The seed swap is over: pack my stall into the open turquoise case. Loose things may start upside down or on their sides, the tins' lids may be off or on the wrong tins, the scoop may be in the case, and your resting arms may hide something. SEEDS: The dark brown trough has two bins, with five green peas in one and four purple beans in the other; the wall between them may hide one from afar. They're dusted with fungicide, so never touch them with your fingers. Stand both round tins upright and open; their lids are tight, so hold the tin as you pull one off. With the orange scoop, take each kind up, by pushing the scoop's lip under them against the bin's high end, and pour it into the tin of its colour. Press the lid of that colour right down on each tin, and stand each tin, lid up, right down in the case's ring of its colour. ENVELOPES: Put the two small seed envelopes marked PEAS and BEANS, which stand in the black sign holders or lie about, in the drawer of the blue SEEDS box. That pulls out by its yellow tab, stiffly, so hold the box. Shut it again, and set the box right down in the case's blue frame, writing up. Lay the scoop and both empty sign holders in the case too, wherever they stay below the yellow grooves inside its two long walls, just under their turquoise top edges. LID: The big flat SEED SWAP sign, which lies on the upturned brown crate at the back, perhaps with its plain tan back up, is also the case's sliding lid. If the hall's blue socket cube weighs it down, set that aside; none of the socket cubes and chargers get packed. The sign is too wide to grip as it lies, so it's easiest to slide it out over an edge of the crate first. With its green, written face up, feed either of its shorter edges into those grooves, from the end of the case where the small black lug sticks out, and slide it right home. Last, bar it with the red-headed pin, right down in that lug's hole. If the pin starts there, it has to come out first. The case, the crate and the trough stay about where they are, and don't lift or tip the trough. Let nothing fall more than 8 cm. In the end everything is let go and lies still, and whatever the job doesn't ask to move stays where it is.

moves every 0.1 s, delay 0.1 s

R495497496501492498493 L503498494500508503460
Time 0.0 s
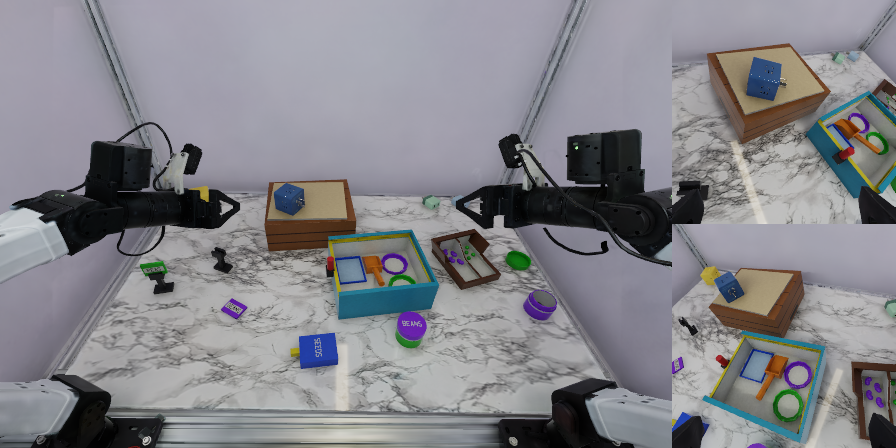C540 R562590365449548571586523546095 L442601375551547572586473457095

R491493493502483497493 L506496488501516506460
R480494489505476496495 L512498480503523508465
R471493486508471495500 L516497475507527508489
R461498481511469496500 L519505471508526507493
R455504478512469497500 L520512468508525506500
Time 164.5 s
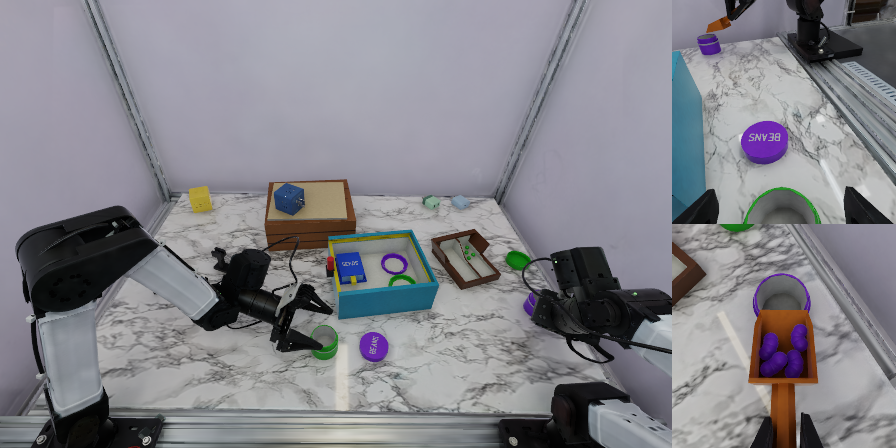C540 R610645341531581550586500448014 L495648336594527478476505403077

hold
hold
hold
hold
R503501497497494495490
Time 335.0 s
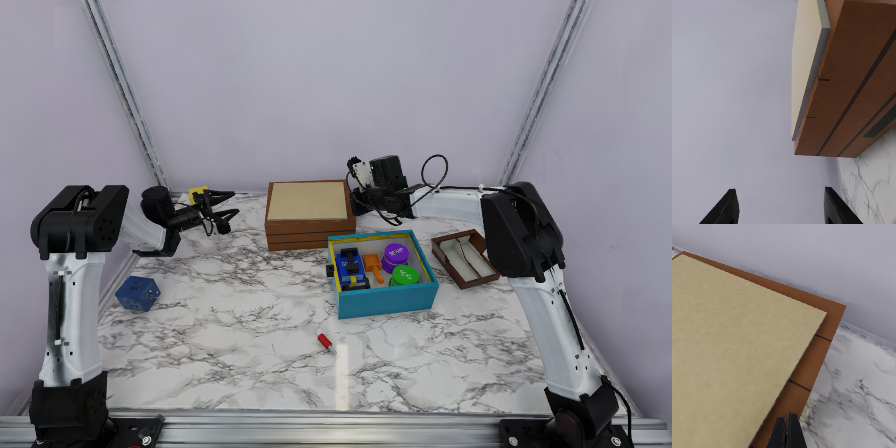C540 R510637433453550573584500554000 L431637427584499554504600496052

R500497499 L508513493504505503500
R500496499 L508512494504505503500
R501496500 L507512494504505503500
R501496500 L506509495503505503500
R501496500 L505506495502504502500
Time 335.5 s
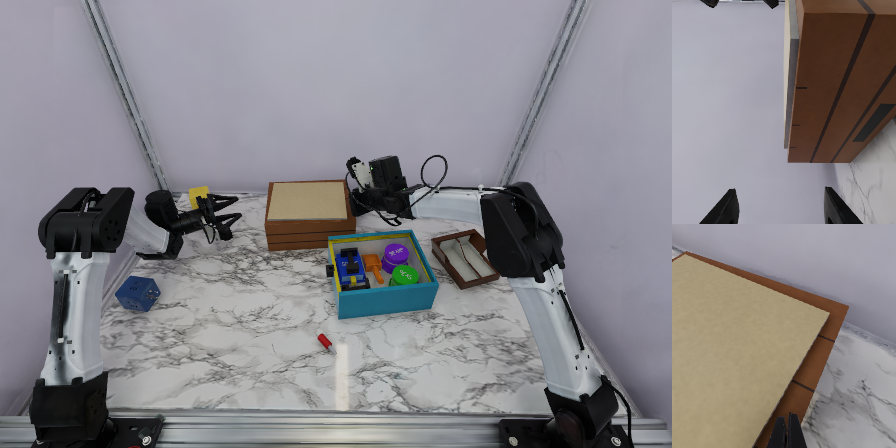C540 R510637433453550573584500554000 L433640426586500551501600499052

R501496500 L504504496502503501500
R501496500 L504504496
R501497500 L504505496
R501497500 L504505496
R501497500 L503504496
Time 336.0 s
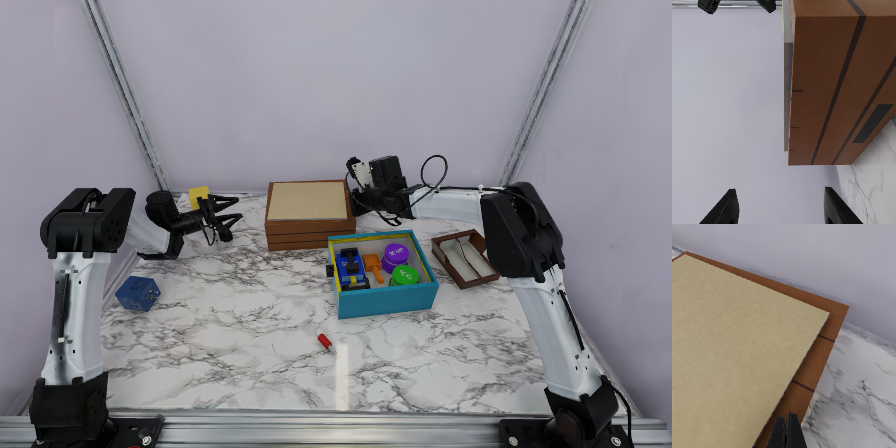C540 R510637433453550573584500554000 L433641426587500550500600501052

R501497500 L502503497
R501497500 L501502498
R501498500
hold
L500502499
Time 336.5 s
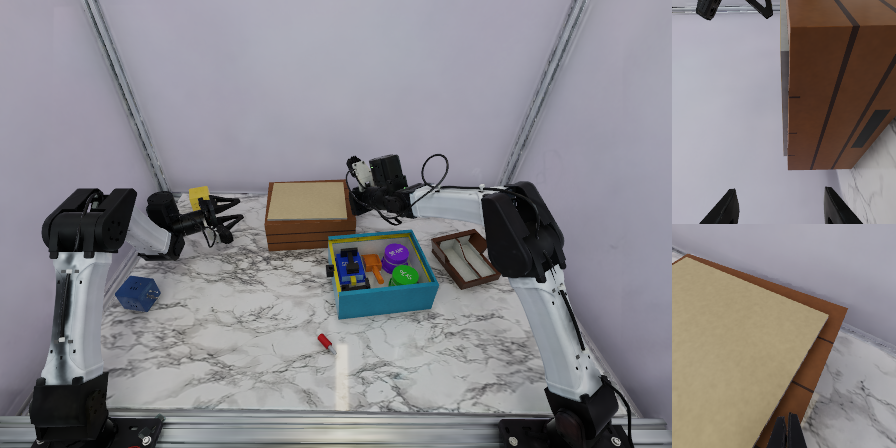C540 R510636433453550573584500554000 L434641425587499548500600501052

L500502499
L500502499
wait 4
R497505499499500499500
R494511498498499499500
R494514498
R493517498498499498500
R493520499497499498500
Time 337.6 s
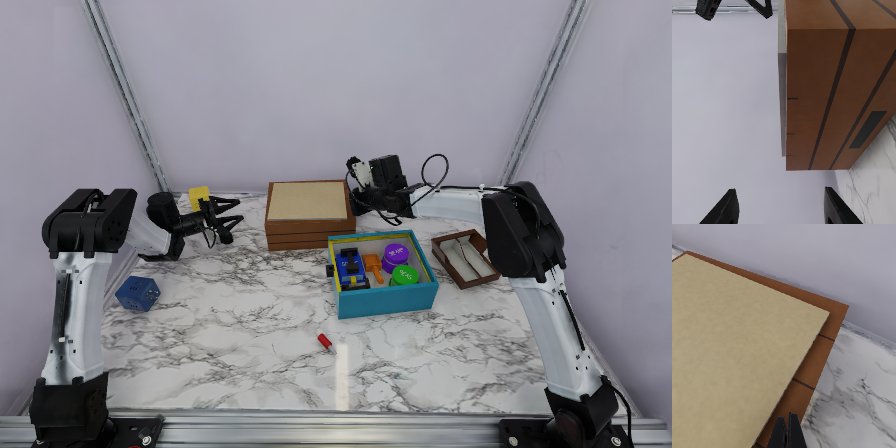C540 R509636432453551572584500554000 L434641425587500548500600501052

R494523499497499498500
R495523500497500498500
R496522501497500498500
R496522501497500498500
R496522501497500498500
R492522501498499498500
R489522500
R485521500498498499500
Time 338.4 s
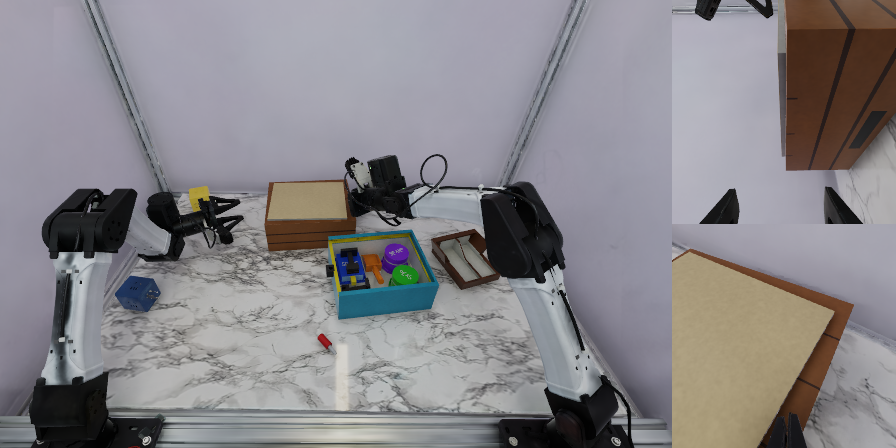C540 R508637432452551572583500555000 L434641425587500548500600501052

R483519500499498499500
R479516501500497500500
R477516500500497500500
R474517500500497500500
R473517499500496500500
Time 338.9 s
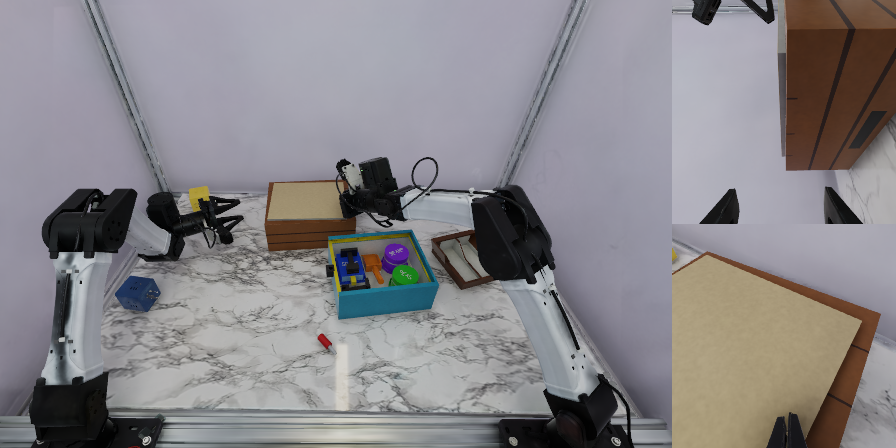C540 R501637431449549571582500558000 L434641425587500548500600501052

R473517500500496500500
R474518500500497500500
R482518500
R489520500
R496520500
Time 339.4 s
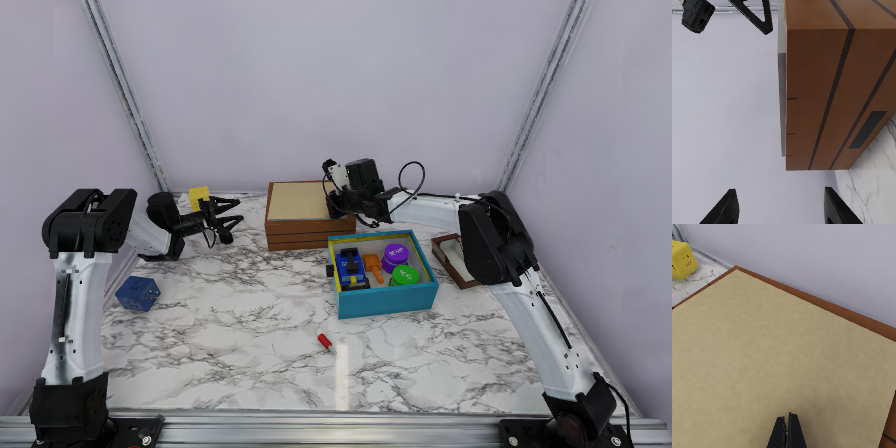C540 R492637431446547570579500561000 L434641425587500548500600501052

R499519502
R502513503499501499500
R505506504
R507491503501501501500
R508476503503501502500
R508476503503501502500
R508477503503501502500
R507477502503501502500
R506477502503501502500
R506477502503501502500
R507477502503501502500
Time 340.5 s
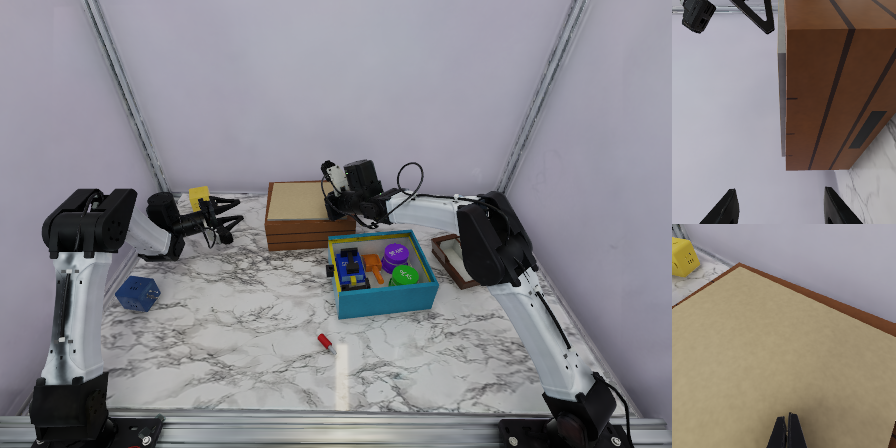C540 R492636430445547570579500561000 L434641425587500548500600501052

R506479502503501502500
R504486501502501502500
R503498501
R501509501
R500514500
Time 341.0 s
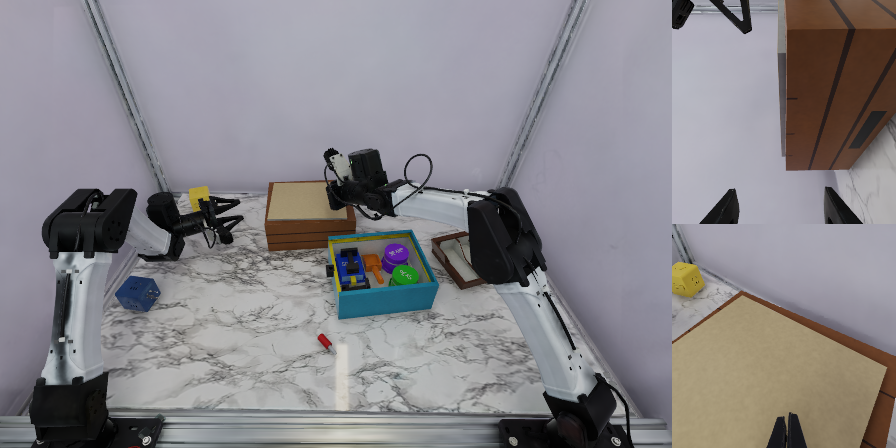C540 R494628431445542572579500561000 L434641425587500548500600501052

R500513500
R500512500
R499509501
R499507501
R499506501
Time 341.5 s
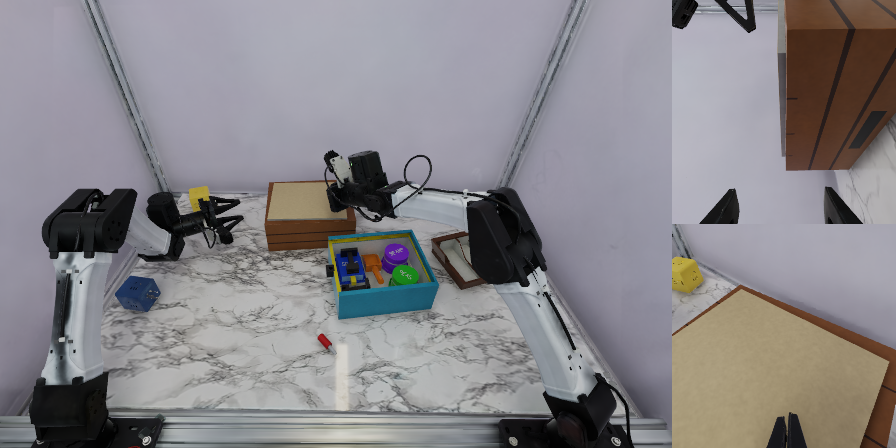C540 R494630431445543571579500561000 L434641425587500548500600501052

R499506501
R499507501
R499507501
R499508500
R514510502498502498500
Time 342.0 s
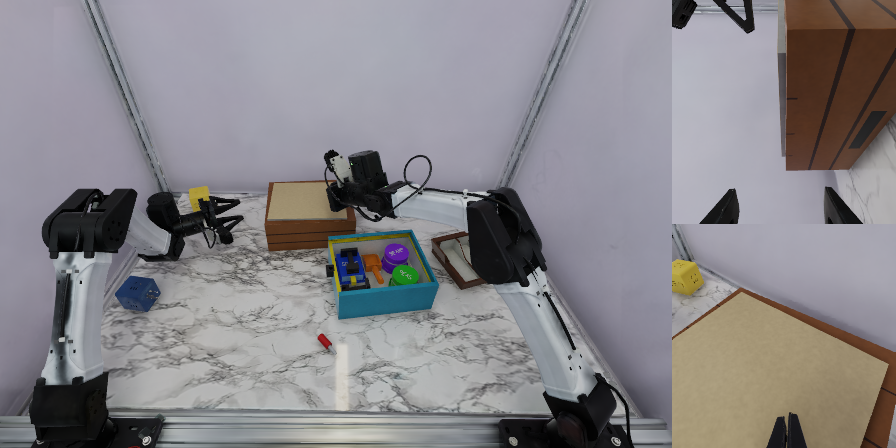C540 R494630431445543572579500561000 L434641425587500548500600501052

R530512503496504497500
R530509503496504497500
R535498504498505498500
R531481504500505500500
R531481500500505499500
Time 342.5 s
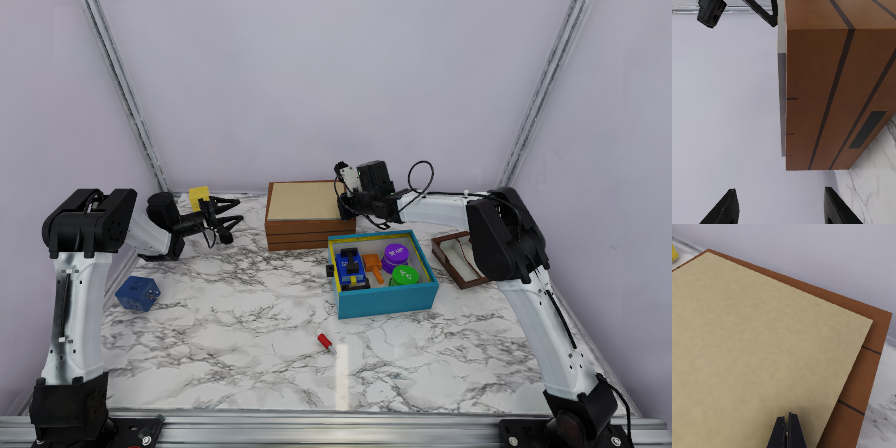C540 R503640432450549571582501557000 L434641425587500548500600501052

R524481498500503499500
R518487499499503499500
R512492498499502498500
R508493497
R505495497499501498500
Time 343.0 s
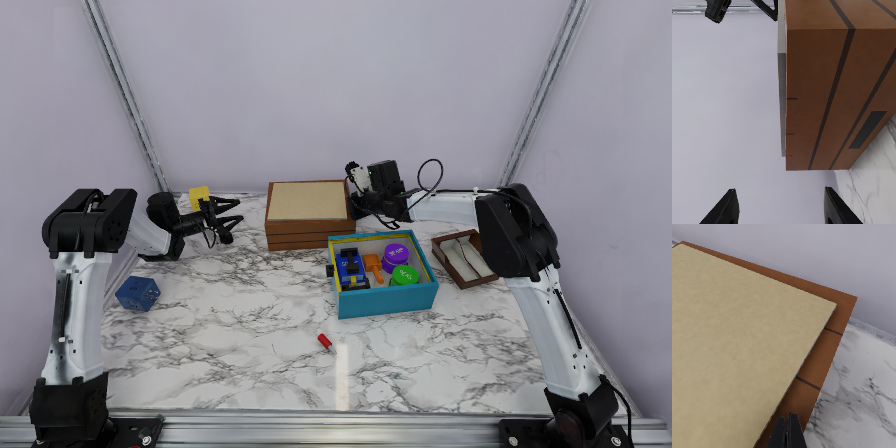C540 R509641433453551572584501554000 L434641425587500548500600501052

R503496496
R502497497498500498500
R502497497
R501500497
R501503496498500498500
R501503496498500498500
R501503496498500498500
R501503496498500498500
R501503496498500498500
R501503497498500498500
R501503496498500498500
R501503497498500498500
R501503497498500498500
R501503497498500498500
R501503497498500498500
R501503497498500498500
R501503497498500498500
R501503497
R501502497
R500501498
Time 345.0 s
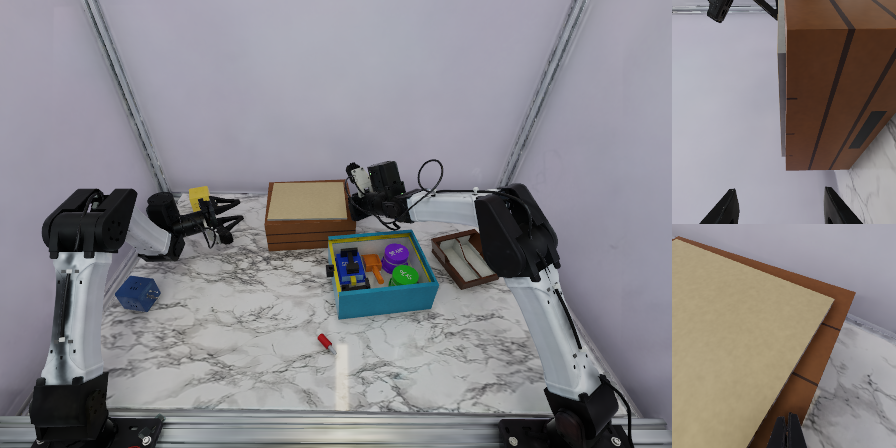C540 R510641433454552572584501554000 L434641425587500548500600501052

hold
hold
hold
hold
R498503500
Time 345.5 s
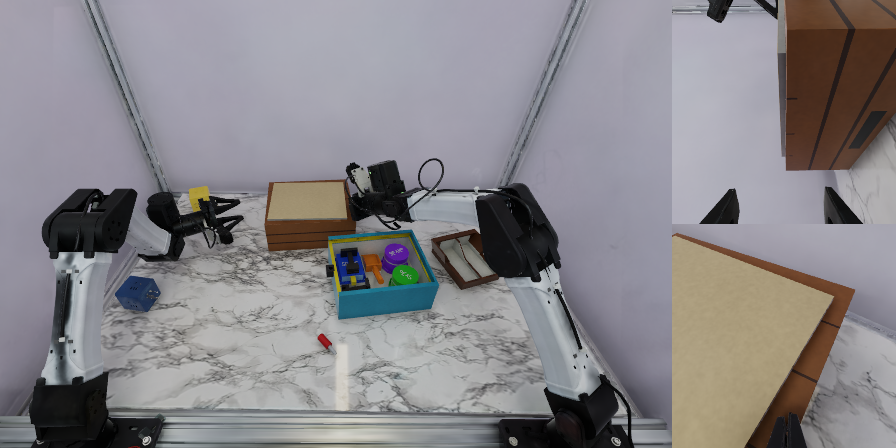C540 R510641433454553571584501554000 L434641425587500548500600501052

R496506500
R493506500
R489506499500498500500
R484507498
R479507499500496501500
R474507500502495502500
R469507502503494503500
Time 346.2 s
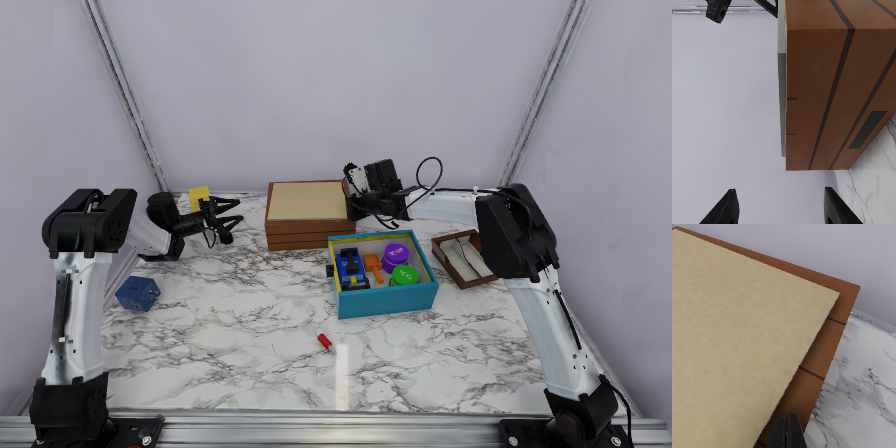C540 R507641432455555570584500554000 L434641425587500548500600501052

R468507502504494504500
R466506502504494504500
R465506501504494505500
R464506501505494505500
R471507501504494505500
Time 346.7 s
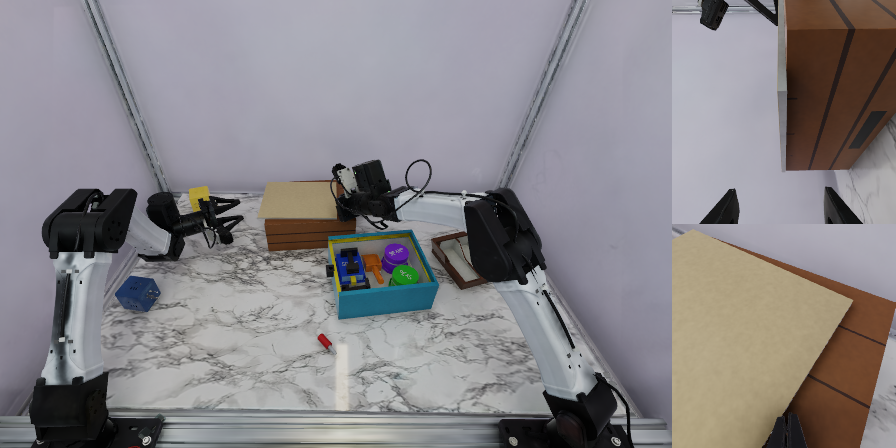C540 R498641431452553570582499557000 L434641425587500548500600501052

R479507502503495504500
R488500503503497504500
R493493505504497505500
R495479504506498506500
R497464504508498507500
R496465504508498507500
R496466503507498507500
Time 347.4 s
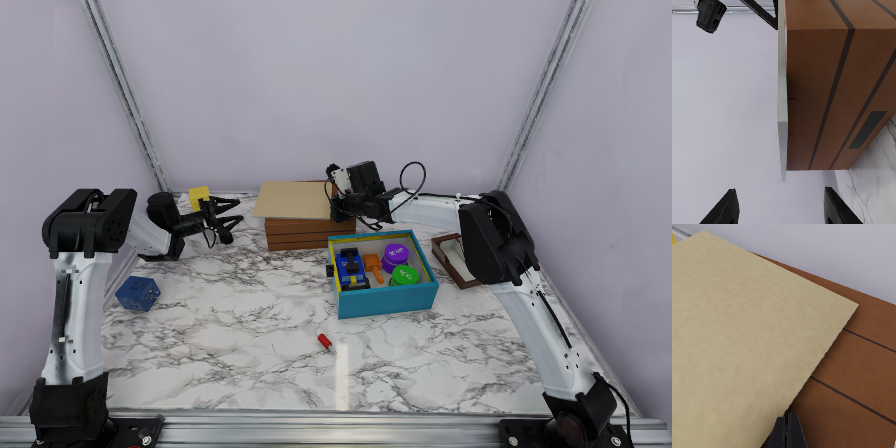C540 R497641431451553569582499558000 L434641425587500548500600501052

R496466504508498507500
R496466505508498508500
R495466505508498508500
R495466505508498508500
R495466506508498508500
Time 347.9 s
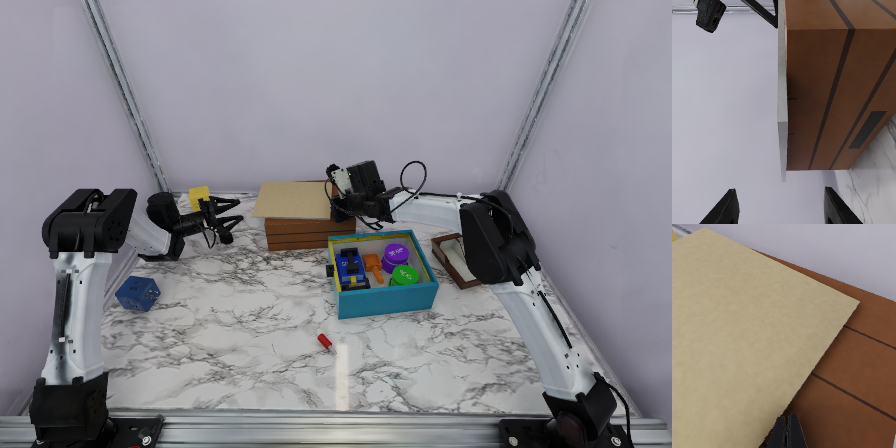C540 R497641430451553569581500559000 L434641425587500548500600501052

R496467507509499507500
R497472508508499507500
R498480508507500505500
R499489507505500504500
R499497504503501502500
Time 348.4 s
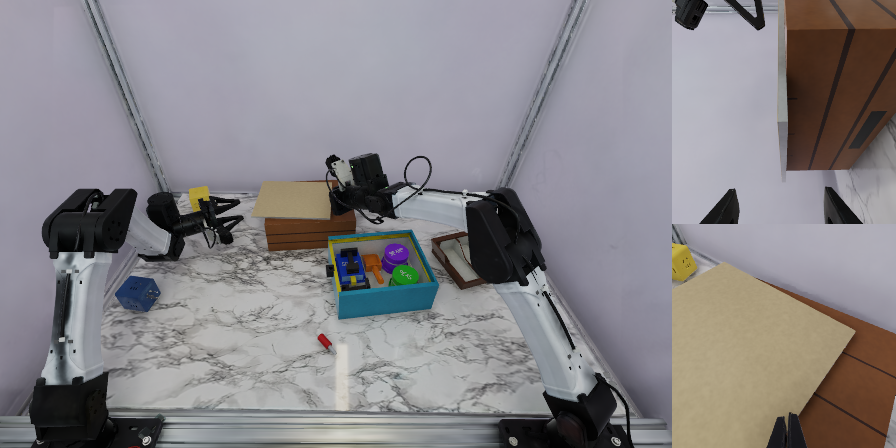C540 R495633431446546571580501560000 L434641425587500548500600501052

R500500503
R501502502
R501503501
R501504501
R501504501
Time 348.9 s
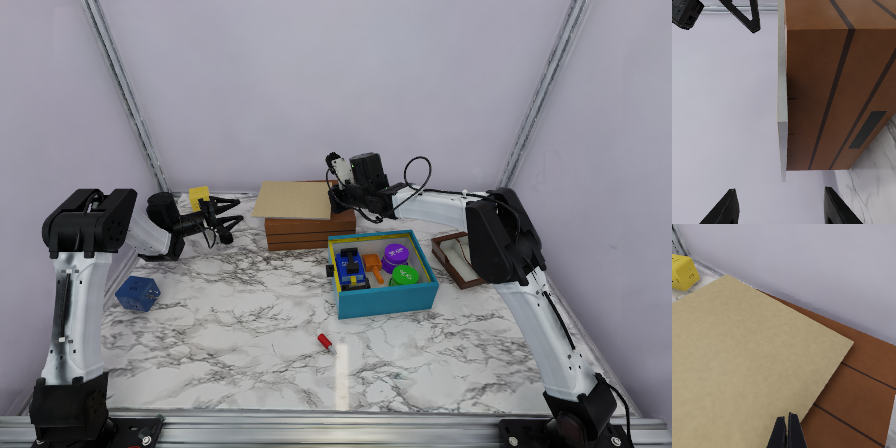C540 R495632431445544571580501560000 L434641425587500548500600501052

R501505500
R501504500
R501504500
R501504500
R500504500
R500496498506498495500 L503493489
R499487495513496490500 L505486477
R501478488520494487500 L510493474
R502464484526493486500 L514492479504501500500
R500449475530492486540 L511488491507500500500
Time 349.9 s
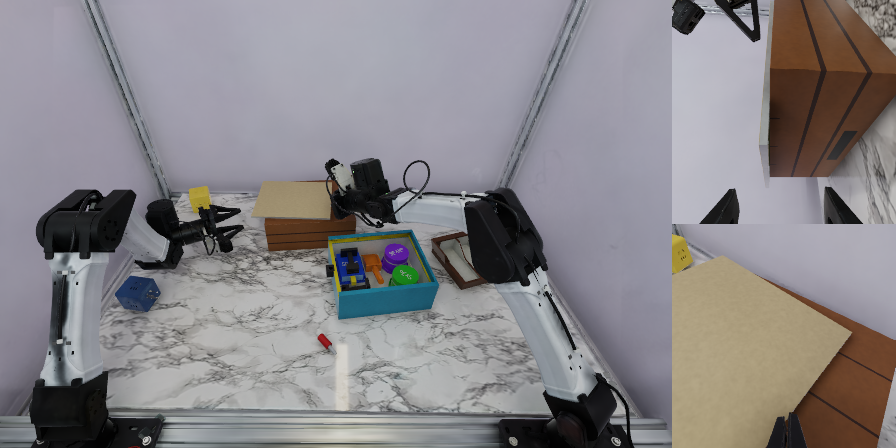C540 R498636429448545573577487563000 L436644418588503548500600494052

R497439469533491487540 L506490496507500500500
R496443461533491487540 L500488500506499500500
R497452458531491487514 L498488501506499500500
R498463467525494490509 L498489501505499500500
R499470467523495490500 L499489501505500500500
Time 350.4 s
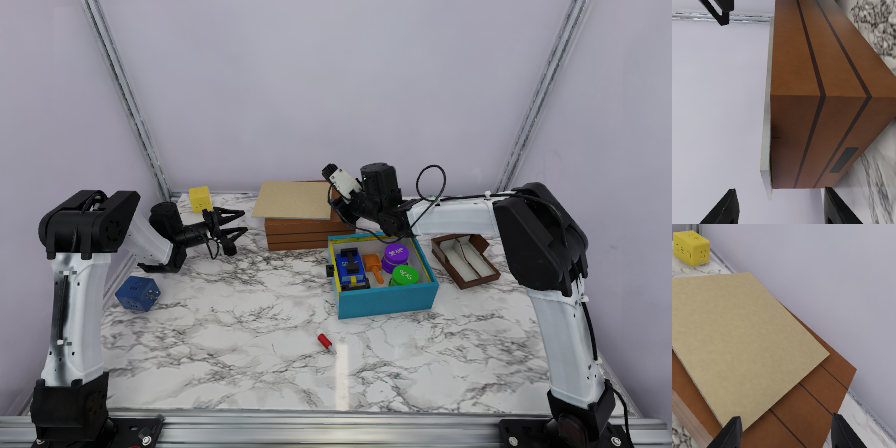C540 R499622415446530579564454562051 L438644416588502547500600497052

R501473465522495490500 L499490501504500500500
R502477466519495491500 L499491500504500500500
R501474462520495491500 L499492501
R501472460522495492500 L500494500
R502477463520496492500 L500495500
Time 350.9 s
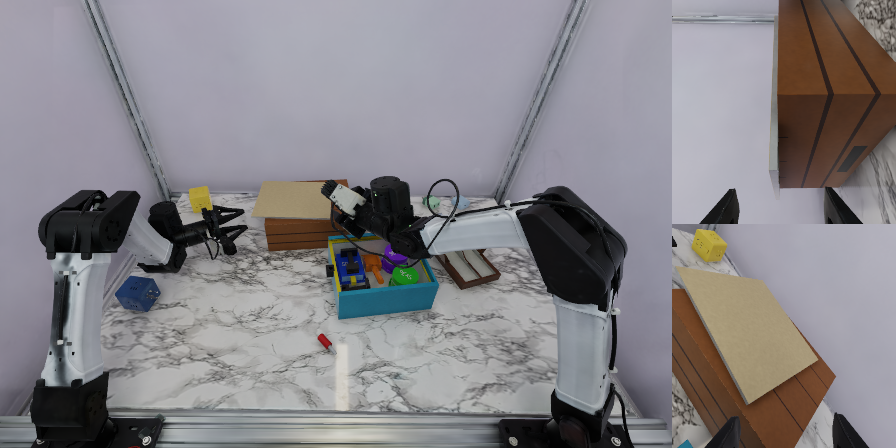C540 R502620403445523580554437556051 L438643416588500547500600500052

R501479460520495491500 L501497500
R502480460520495491500
R503483463518496492500
R502484460519495491500
R502485459520495491500
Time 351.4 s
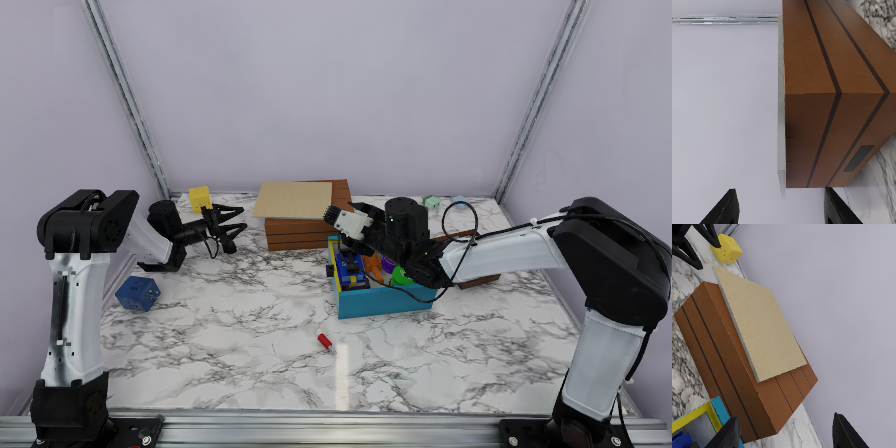C540 R504617386441515579540420545051 L438642416588500547500600501052

R502488464518496492500
R502491462519495491500
R503491461521495490500
R503492469517496492500
R501493468518495491500
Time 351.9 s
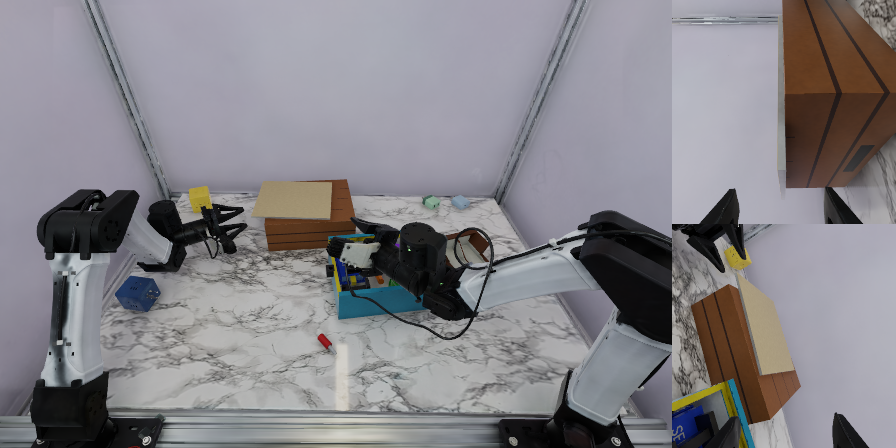C540 R507619372437510577526410534051 L438642416588500547500600501052

R500492471520495491500
R501495475517496492500
R500499476517495492500
R499497480517495493500
R500499480517495493500
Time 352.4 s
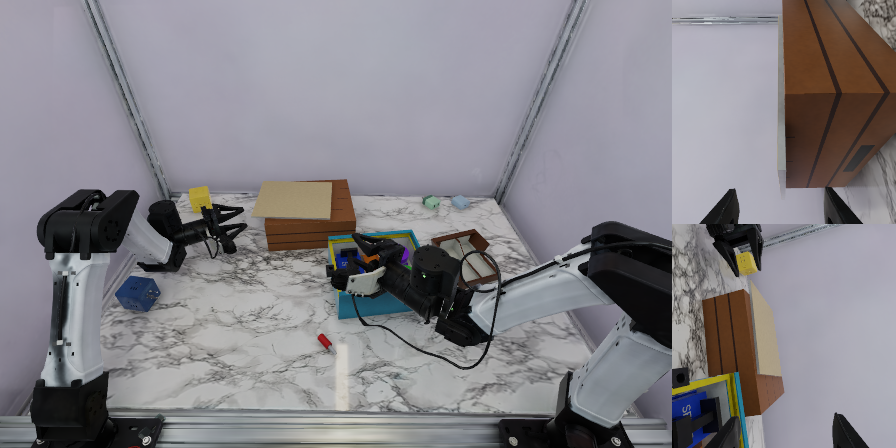C540 R508620364433504574513402517051 L438642416588500547500600501052

R497502484514495493500
R496504488512496493500
R495507492509496494500
R495513493507496493500
R494517493506496493500
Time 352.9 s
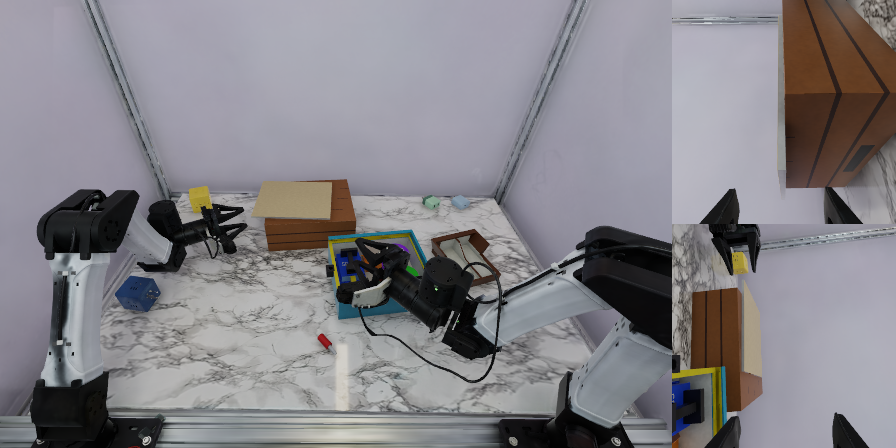C540 R510620362432499574508400505051 L438642416588500547500600501052

R494518493505495493500
R494516493505495493500
R494513494503496495500
R494509495502496496500
R494509496501497497500
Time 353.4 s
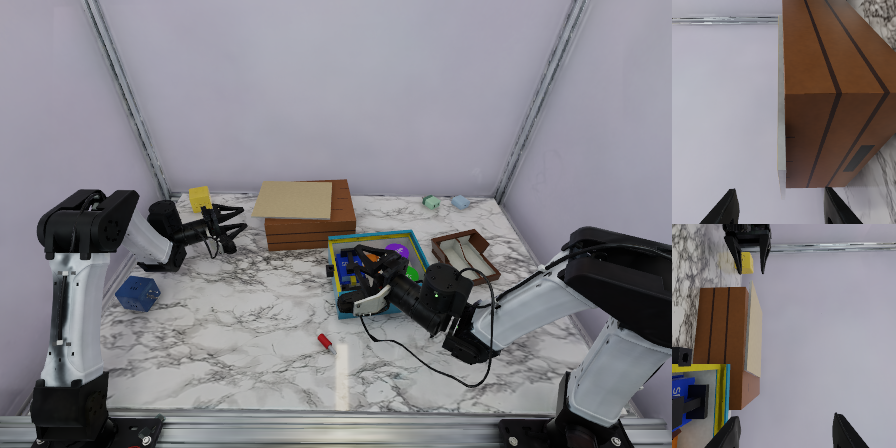C540 R510623361431499572503400501051 L438642416588500547500600501052

R494509496501497497500
R494509496500497498500
R494509496500497498500
R495509496500497498500
R496505497
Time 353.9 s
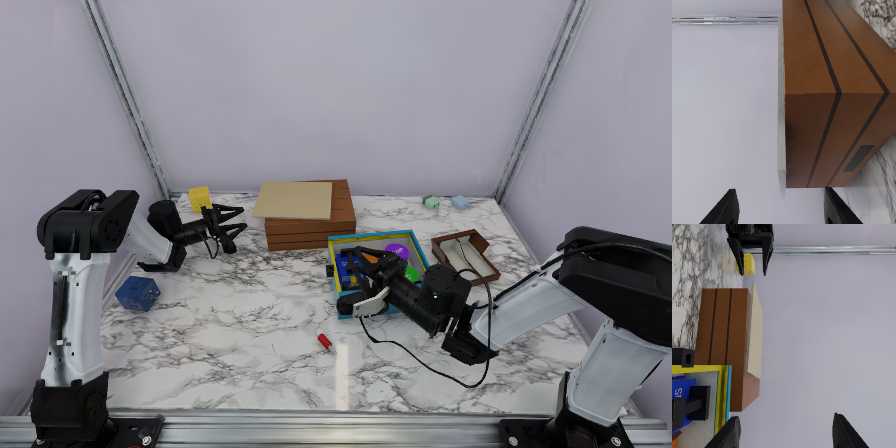C540 R509625361430500572501400501051 L438642416588500547500600501052

R497501497
R498500498
hold
hold
hold
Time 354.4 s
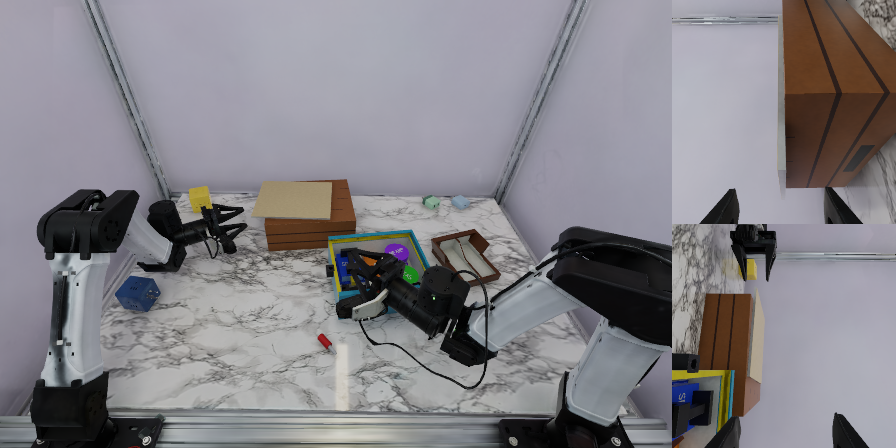C540 R508625360429500570501400500051 L438642416588500547500600501052

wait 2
L507501505499499500500
L513501510
L512501511
L516501512
L514505511
L512507510
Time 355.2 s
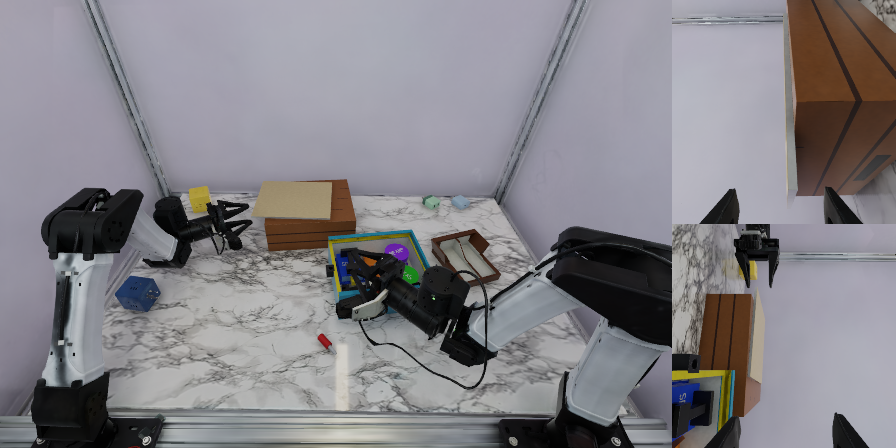C540 R508625360429500570500400500051 L442640419588499548500600502052

L510509508498498500500
L508510507
L508509507
L508509508
L509507508
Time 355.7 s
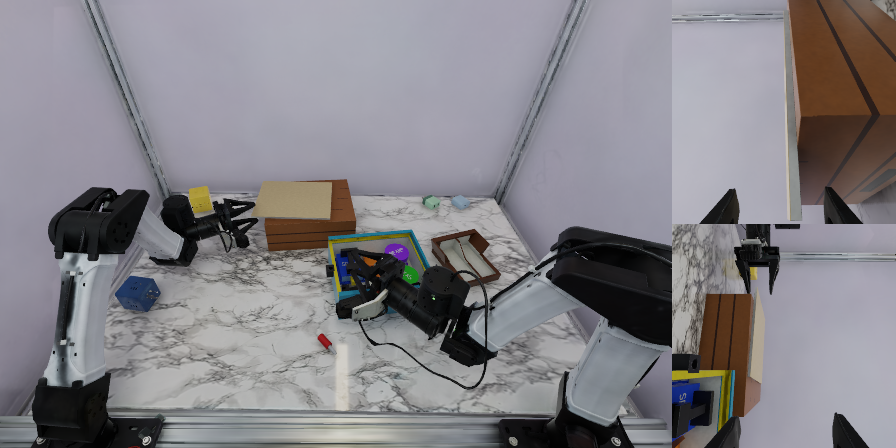C540 R508625360429500570500400500051 L446640421587499549500600501052

L510507508
L507508506
L504509505
L502509504
L501509504
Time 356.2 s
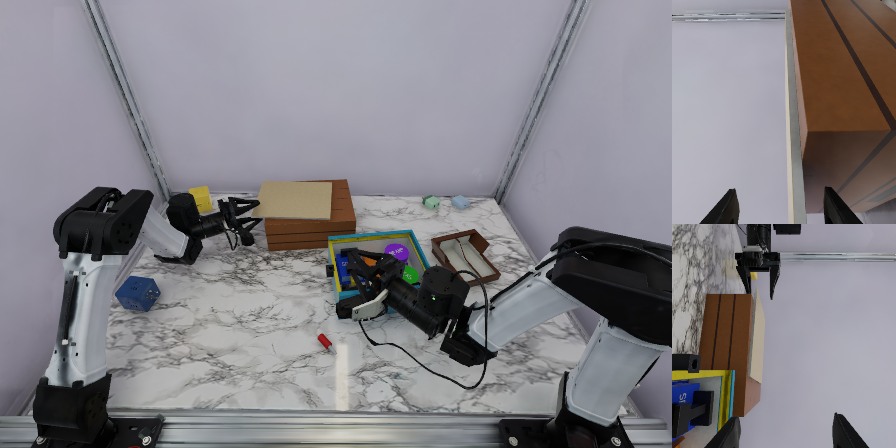C540 R508625360429500570500400500051 L448640422587499549500600501052

L501508504
L501508503
L501507502
L501505501
hold
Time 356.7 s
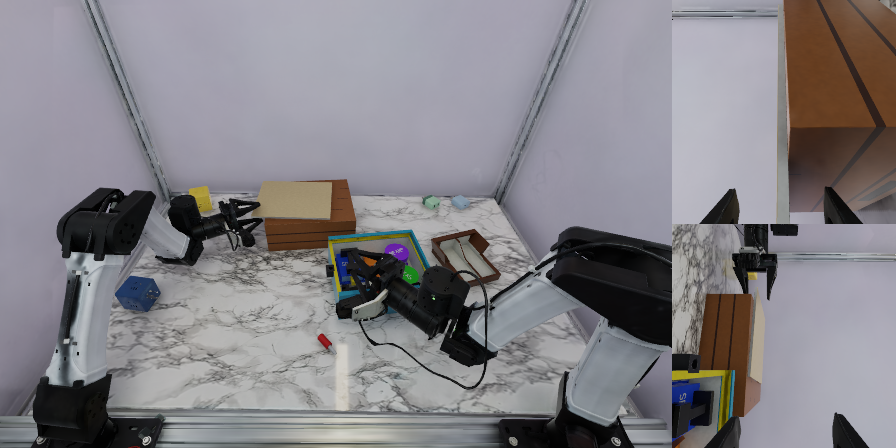C540 R508625360429500570500400500051 L448642423587500549500600500052

hold
hold
hold
hold
L500499500501501500460
L500499500501501500460
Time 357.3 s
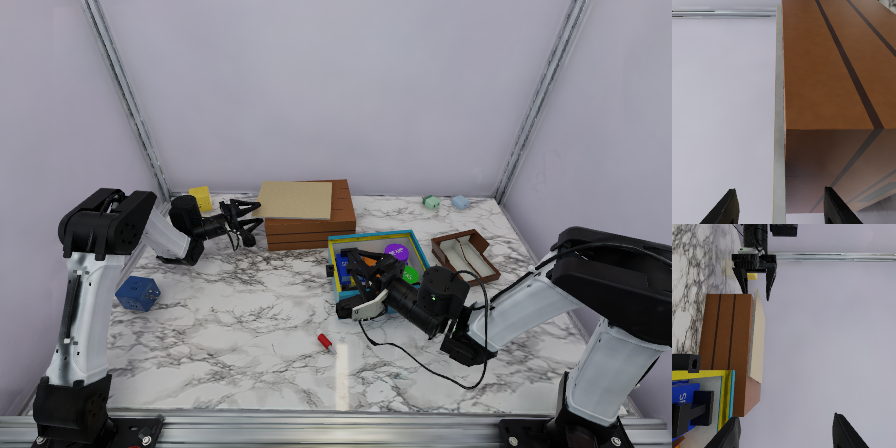C540 R508625360429500570500400500051 L448642423587500549500600500038

L500499500501501500462
L499500499500500500486
L499501499500500500495
L499501499500500500495
L499501499500500500495
L499495499498500500495
L500489498496501500495
L501471495496502500495
L502453491495503500495
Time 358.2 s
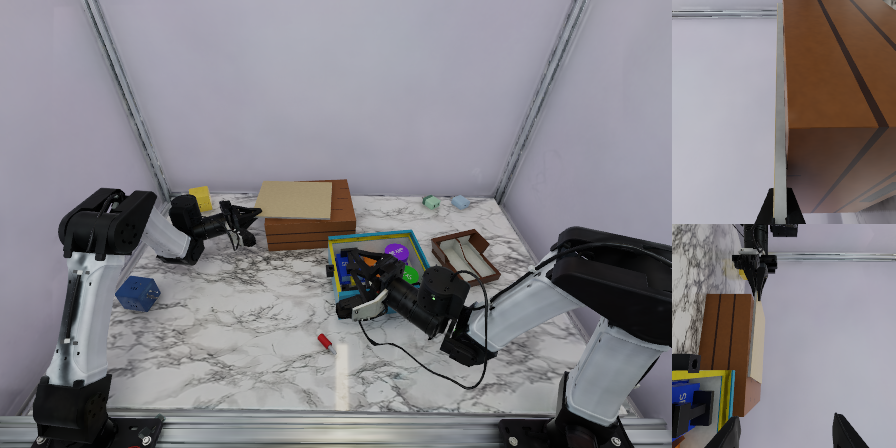C540 R508625360429500570500400500051 L448640423587501549500600498006

L505436479497505500495
L507425466500506500495
L510426453501507500495
L514435445501507500495
L516446441499507500495
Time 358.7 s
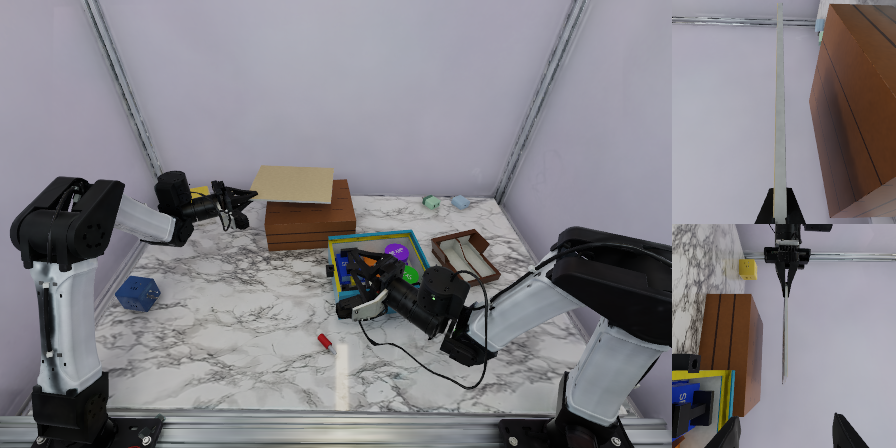C540 R508625360429500570500400500052 L450618414589501546500600497006

L516453439498507500495
L514452440499507500495
L513448441501507500495
L509461457481505491495
L505478473459504483495
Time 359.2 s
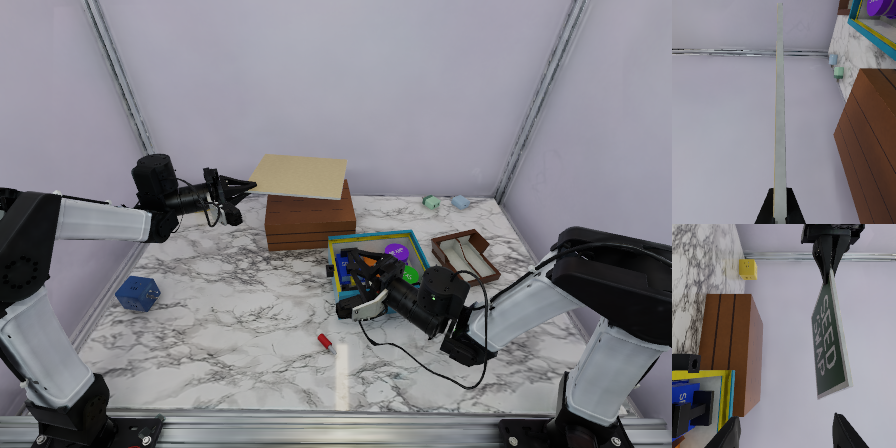C540 R508625360429500570500400500052 L456599394592500539501600498006

L501496487438503476495
L500507494426502472495
L500504494422502470495
L500503494421501468495
L500502494420501468495
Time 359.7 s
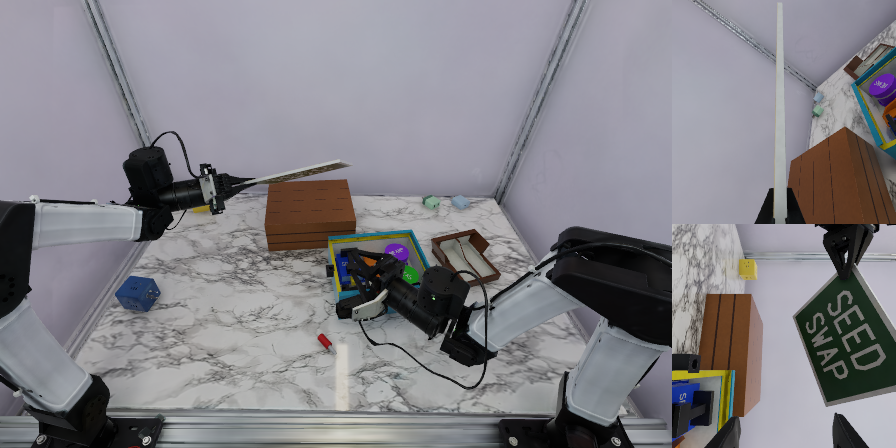C540 R508625360429500570500400500052 L456598392592501538530560426006

L500502494419501468495
L499501495419501468495
L499500495420501467495
L500499495420501467495
L500498494421501467495
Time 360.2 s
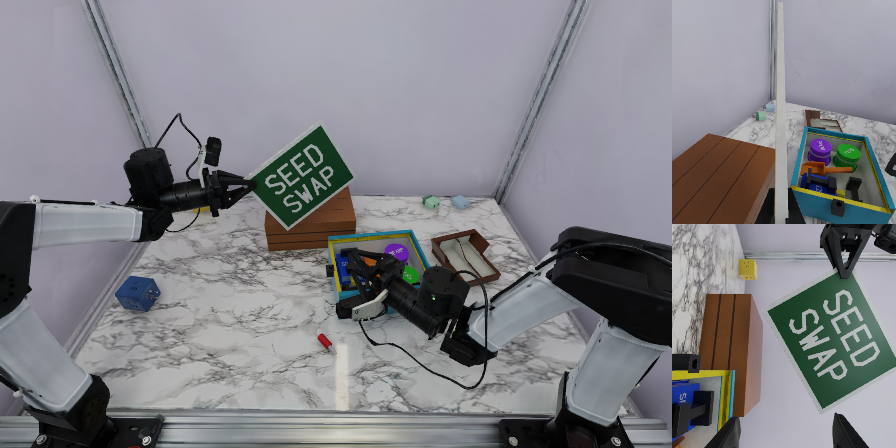C540 R508625360429500570500400500052 L456598392592502538536465414006

L500499495421501467495
L500498495421501468495
L500499495421501468495
L500498495422501468495
L504506499446504476495
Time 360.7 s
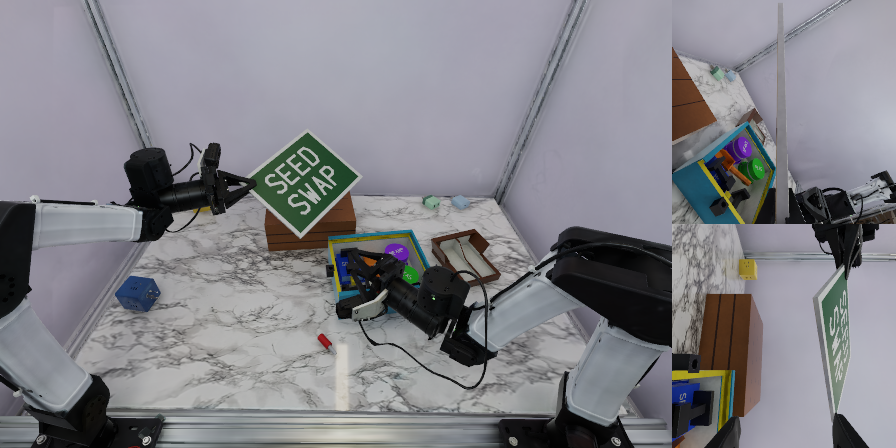C540 R508625360429500570500400500052 L456599392592502538514405471006

L509513504471506484495
L513525509488507491495
L515530510497507495495
L513515504502506496495
L511508503506506497495
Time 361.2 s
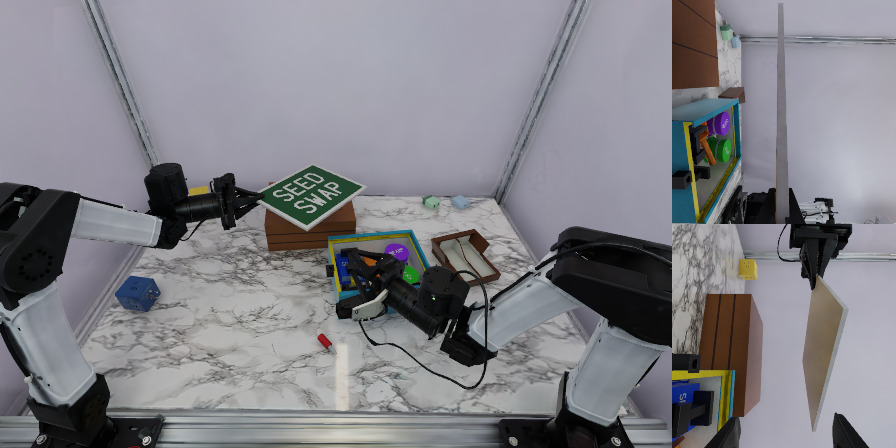C540 R508625360429500570500400500052 L459614397594504534502400505006

L510502502509506497495
L510504504509506497495
L508499502508505497495
L507496500508505497495
L505491499509505497495
